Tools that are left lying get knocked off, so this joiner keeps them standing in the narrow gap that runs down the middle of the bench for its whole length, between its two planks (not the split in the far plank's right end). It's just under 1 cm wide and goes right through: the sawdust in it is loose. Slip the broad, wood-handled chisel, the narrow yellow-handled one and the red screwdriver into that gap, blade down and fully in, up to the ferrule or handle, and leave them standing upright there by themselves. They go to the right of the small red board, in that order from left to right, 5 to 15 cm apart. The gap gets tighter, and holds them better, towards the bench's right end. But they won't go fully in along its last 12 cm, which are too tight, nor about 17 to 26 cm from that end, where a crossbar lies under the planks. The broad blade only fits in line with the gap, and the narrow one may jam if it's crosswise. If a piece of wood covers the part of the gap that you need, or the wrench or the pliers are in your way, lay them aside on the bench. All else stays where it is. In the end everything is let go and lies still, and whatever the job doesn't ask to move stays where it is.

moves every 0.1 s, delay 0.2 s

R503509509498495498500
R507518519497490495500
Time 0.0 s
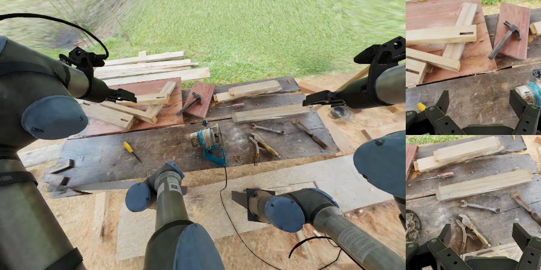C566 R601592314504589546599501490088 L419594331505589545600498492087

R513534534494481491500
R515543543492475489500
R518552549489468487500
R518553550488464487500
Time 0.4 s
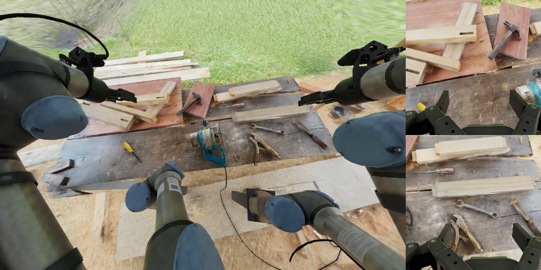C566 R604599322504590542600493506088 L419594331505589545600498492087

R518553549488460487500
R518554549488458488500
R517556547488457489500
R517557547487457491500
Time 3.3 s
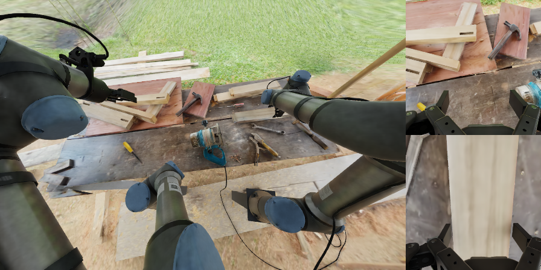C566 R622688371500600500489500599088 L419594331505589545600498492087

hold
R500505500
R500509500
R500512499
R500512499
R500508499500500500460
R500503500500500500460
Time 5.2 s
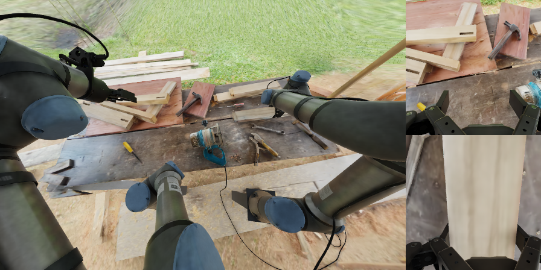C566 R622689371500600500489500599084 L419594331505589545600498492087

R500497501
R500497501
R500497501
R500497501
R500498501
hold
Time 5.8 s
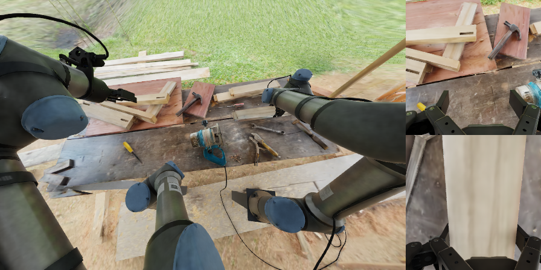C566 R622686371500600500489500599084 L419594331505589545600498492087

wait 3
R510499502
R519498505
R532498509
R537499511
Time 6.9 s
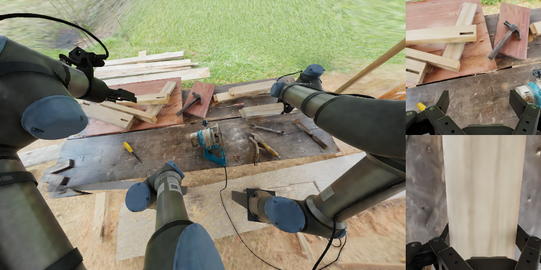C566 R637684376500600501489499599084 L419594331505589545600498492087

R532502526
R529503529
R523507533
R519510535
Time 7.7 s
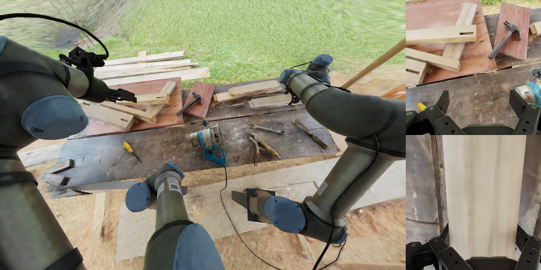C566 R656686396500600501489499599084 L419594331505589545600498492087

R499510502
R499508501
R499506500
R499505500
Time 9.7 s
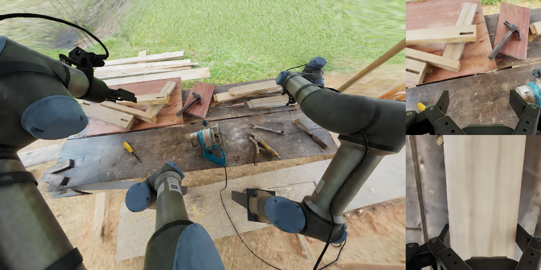C566 R656692400500600500489500599087 L419594331505589545600498492087

R500490500
R500479500
R500469501
R500466501
R493462500500500502500
R485457500500500505500
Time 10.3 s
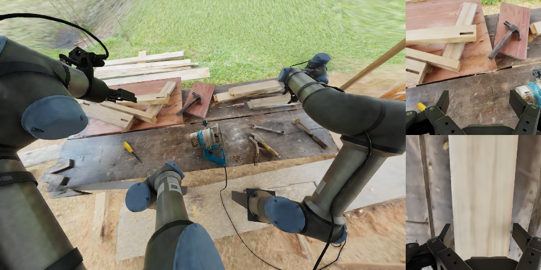C566 R656686400500600500489500599087 L419594331505589545600498492087

R461459499499500509500
R442465498499500512500
R427476496499500515492
R426483495499500516492
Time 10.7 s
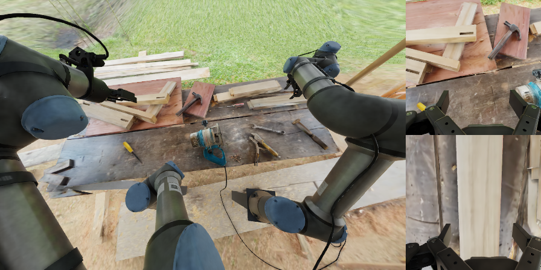C566 R651674400494600499489500599087 L419594331505589545600498492087

R424491495498500517484
R423494495498500517491
R423499495498501517483
R423500495499501517491
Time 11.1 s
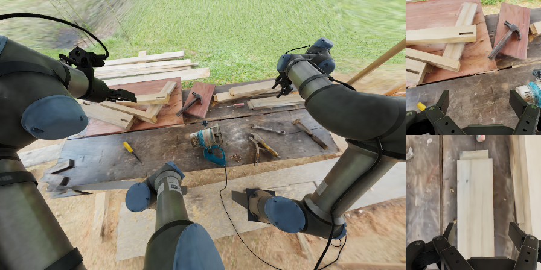C566 R620667398471596497489500599076 L419594331505589545600498492087

R424503495498501516484
R424504495498500515491
R432507495499500512483
R439508496500500510491
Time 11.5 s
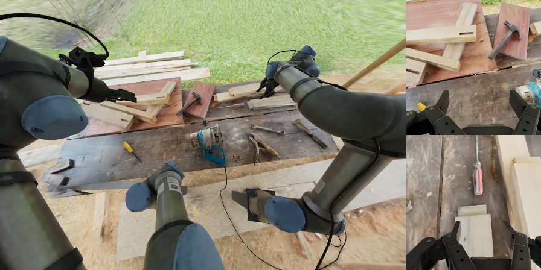C566 R592668396452587495490500600059 L419594331505589545600498492087

R457508497500500506492
R469507499500500503500
R486505499
R493503500
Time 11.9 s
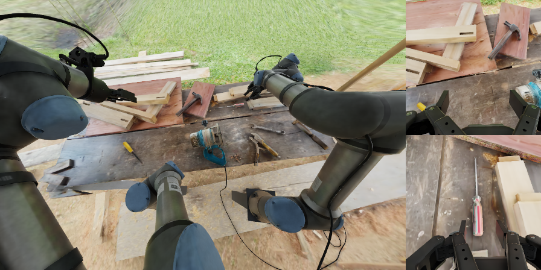C566 R572671395442581495490500600046 L419594331505589545600498492087

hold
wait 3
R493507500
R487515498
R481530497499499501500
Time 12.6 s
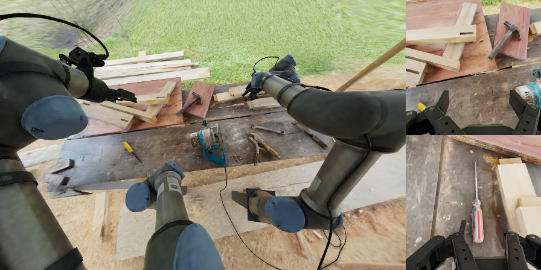C566 R570672395442581495490500600046 L419594331505589545600498492087

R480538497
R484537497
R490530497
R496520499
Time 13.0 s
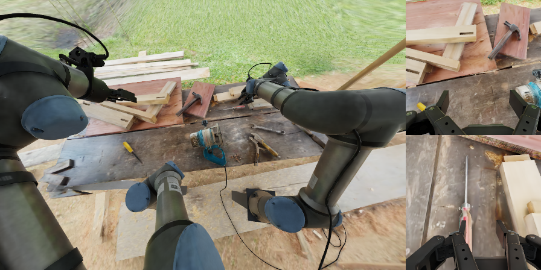C566 R563683394441581494490500599046 L419594331505589545600498492087

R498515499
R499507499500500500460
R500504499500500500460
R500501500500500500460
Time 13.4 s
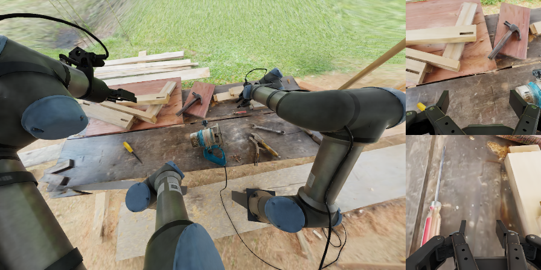C566 R562690394441581494490500599046 L419594331505589545600498492087

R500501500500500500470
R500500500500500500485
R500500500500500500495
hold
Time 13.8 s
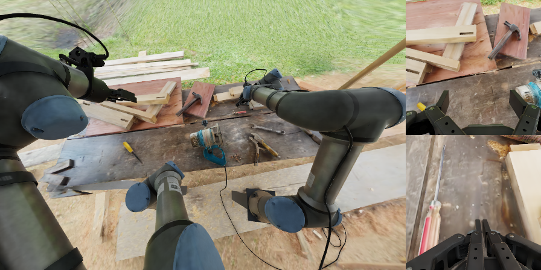C566 R562691394441581494490500599003 L419594331505589545600498492087

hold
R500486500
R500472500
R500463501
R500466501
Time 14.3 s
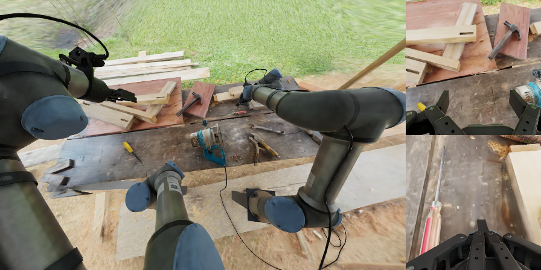C566 R562690394441581494490500599000 L419594331505589545600498492087

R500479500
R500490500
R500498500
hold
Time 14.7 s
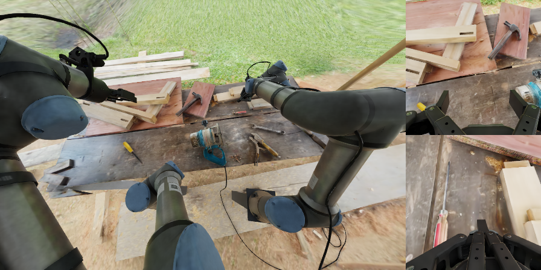C566 R562679394441581494490500599000 L419594331505589545600498492087

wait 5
R500499500500500500540
R500499500500500500540
R500500500500500500540
R500500500500500500539
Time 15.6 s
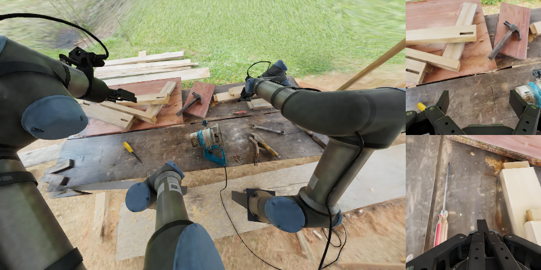C566 R562678394441581494490500599007 L419594331505589545600498492087

R502500488500500500527
R504500476500500499515
R507506458
R510513450500500498500
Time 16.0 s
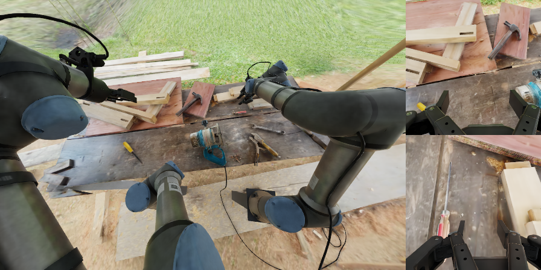C566 R562678393441581494490500599049 L419594331505589545600498492087

R508525462
R505531482
R502528497
R501521498
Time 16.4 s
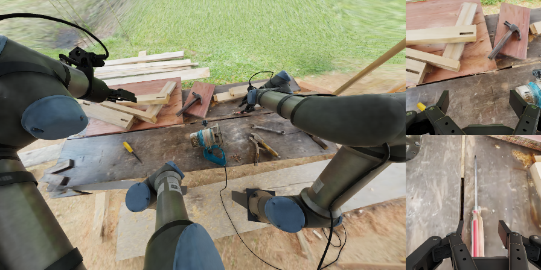C566 R564682377443582494489500599052 L419594331505589545600498492087

R501510499500500499460
R501505499500500499460
R500501499500500500460
R499500500500500500464
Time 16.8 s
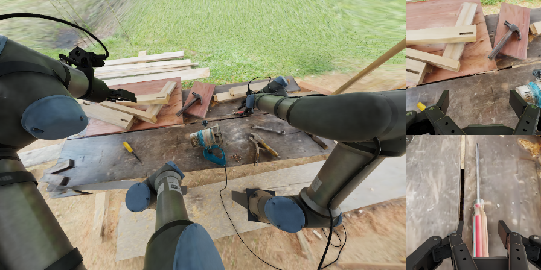C566 R564690376443582494489500599044 L419594331505589545600498492087

R500500500500500500476
R501501500500500500476
R500500500500500500476
hold
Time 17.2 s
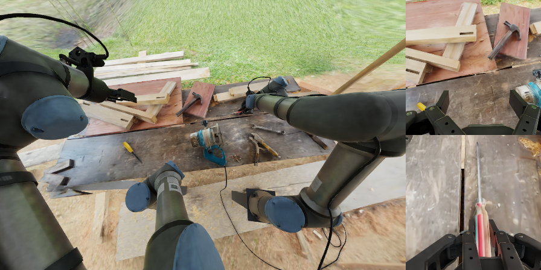C566 R564690376443582494489500599024 L419594331505589545600498492087

R500487500
R500473500
R500464501
R500467501
R500480501
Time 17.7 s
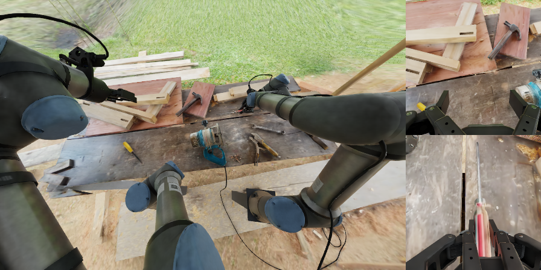C566 R564685376443582494489500599024 L419594331505589545600498492087

R500491501
hold
hold
hold
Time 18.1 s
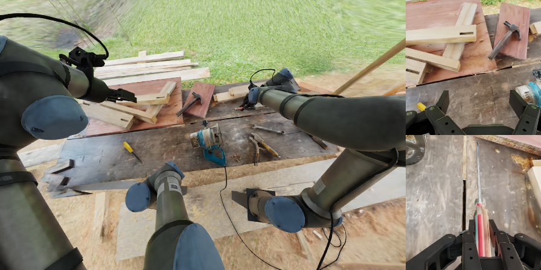C566 R564678376443582494489500599024 L419594331505589545600498492087

hold
R503486500506496499490
R505472500512493499490
R519455501527485495490
R532449501536480492490
R546451501544475487490
R550459501543474484490
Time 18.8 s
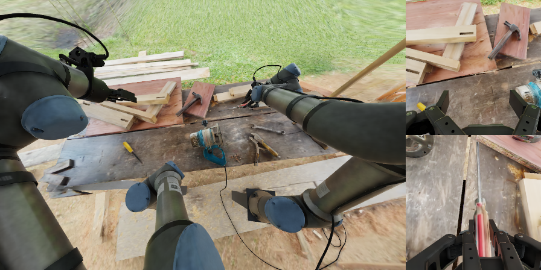C566 R568667376446584505477480595024 L419594331505589545600498492087

R553469501542474480490
R554473501541474477490
R555478501539475472490
R557480501537476469490
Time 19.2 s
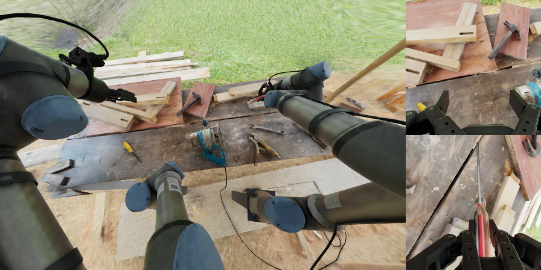C566 R587652377459584536441445559024 L419594331505589545600498492087

R559483501534478466490
R561484500532479465490
R558487500527483467490
R555490500522487470490
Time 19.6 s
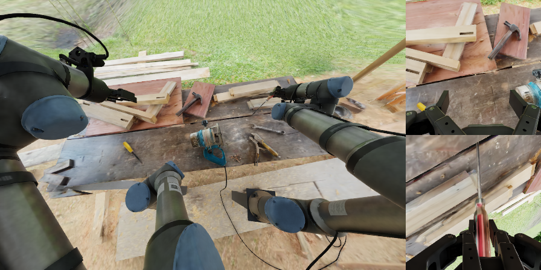C566 R608645377476573563409460512024 L419594331505589545600498492087

R543495500514492478490
R534497499509495484490
R519499499504498492490
R512499500502499497490
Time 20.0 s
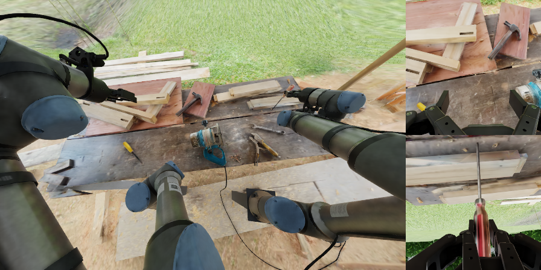C566 R626641377489561578401495490024 L419594331505589545600498492087

R504500500
R502501500
hold
hold
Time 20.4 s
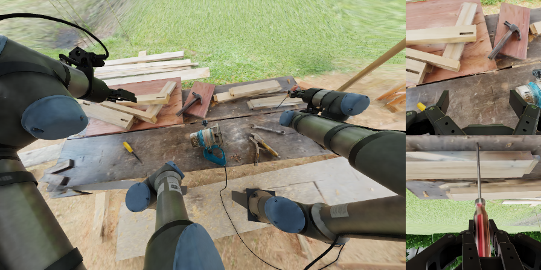C566 R630641377491560580401499489024 L419594331505589545600498492087

R501502500501500496490
R501503499502500493490
R501503500503500491490
R501503499503501491490
R501503500503501491490
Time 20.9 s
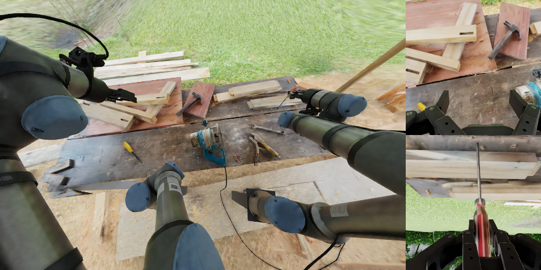C566 R631641377494559581401505489024 L419594331505589545600498492087

R501503499503501490490
R501503500503500491490
R500504500503500491490
R500504500503500491490
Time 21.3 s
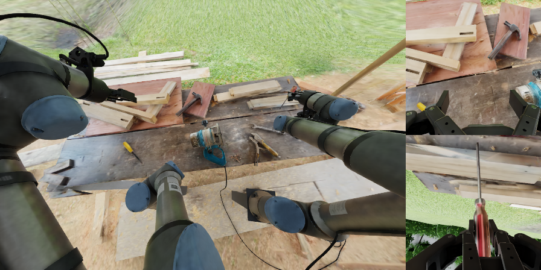C566 R632642376501556583402516490024 L419594331505589545600498492087

R501503499503500490490
R501503499503500490490
R501503500503500491490
R500503500504501491490
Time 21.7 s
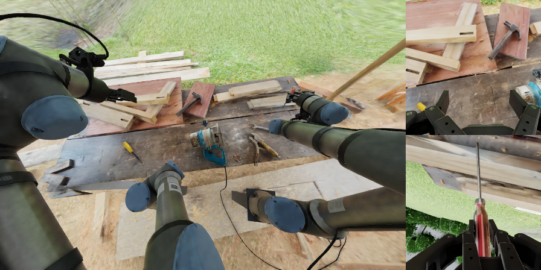C566 R632643376508553585404528491024 L419594331505589545600498492087

R501503500504501491490
R501503499503501491490
R501503499503500491490
R500504500502500492490
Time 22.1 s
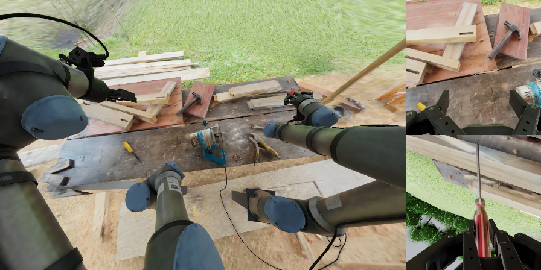C566 R633644376515547587409541494024 L419594331505589545600498492087

R500505501502500493490
R500506503501500497490
R499506503
R499507504
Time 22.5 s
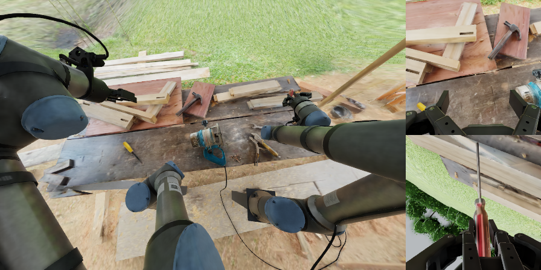C566 R633645376520543588413550496024 L419594331505589545600498492087

R500506504
R500508503
R499509502
R499506500
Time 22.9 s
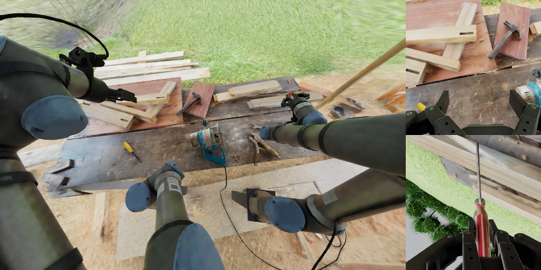C566 R633648377520542588413550495024 L419594331505589545600498492087

R499503500
hold
hold
hold
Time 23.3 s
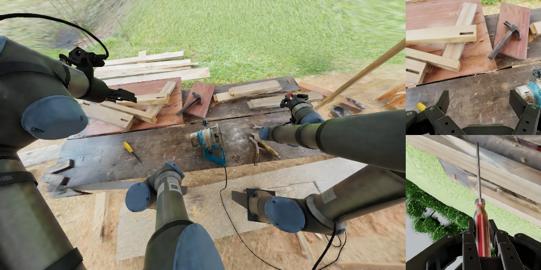C566 R633650377520542588413550496024 L419594331505589545600498492087

R498496499498500505490
R497493498496500511490
R497489496494499516490
R498490496494499518490
R498491496494499519490
R498493497494499519490
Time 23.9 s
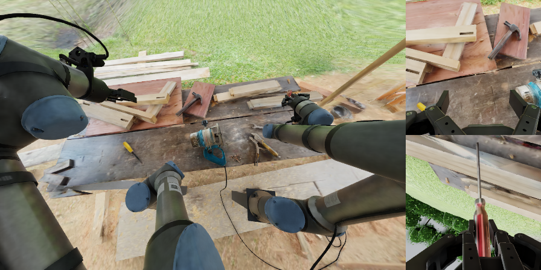C566 R632648377514548586408539493024 L419594331505589545600498492087

R498495497494499518490
R499497497494499518490
R499499498495500514490
R500499498497500511490
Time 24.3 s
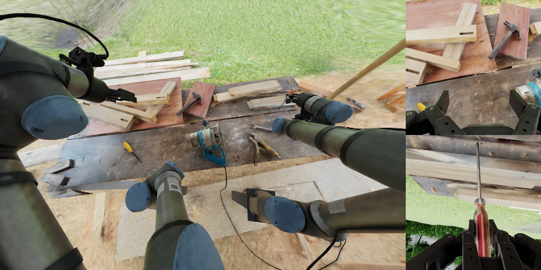C566 R630646375498557582401513489024 L419594331505589545600498492087

R500499499499500506490
hold
hold
hold
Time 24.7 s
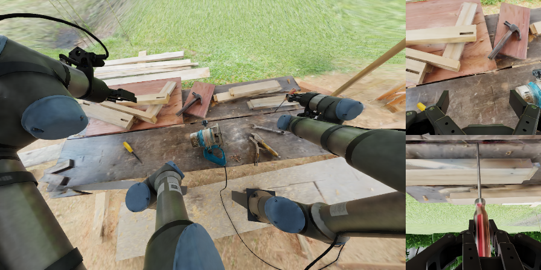C566 R630646375491559580401499489024 L419594331505589545600498492087

hold
R502511502502500493490
R503521503504501486490
R503532503506501480490
R503534503507501479490
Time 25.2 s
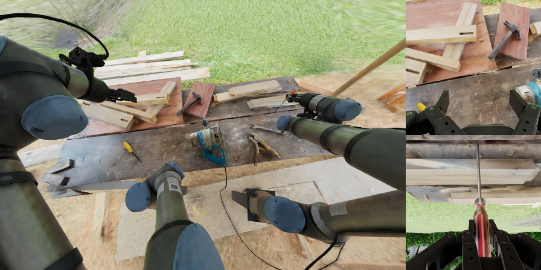C566 R631648375494559581401504489024 L419594331505589545600498492087

R503536504508501478490
R502536504508501478490
R502536503507501480490
R503536502506501482490
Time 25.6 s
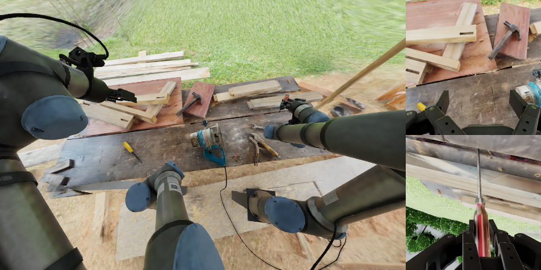C566 R632658376508552585404528492024 L419594331505589545600498492087

R503536501503501489490
R501536500502501495474
R500528499500500500473
R500521499501500500473
